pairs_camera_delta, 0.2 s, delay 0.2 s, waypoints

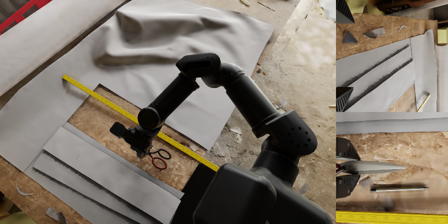R -106 181 996, 0 38 93, 52 -79 32, 28. L -306 468 789, -52 -35 78, 75 -63 22, 108. Camera 1034, 0 -38 -93

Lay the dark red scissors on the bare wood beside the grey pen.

R: position x=+2 y=+9 z=+22 rotation rx=+0.0 ry=-0.1 rz=-0.2 grip=-27
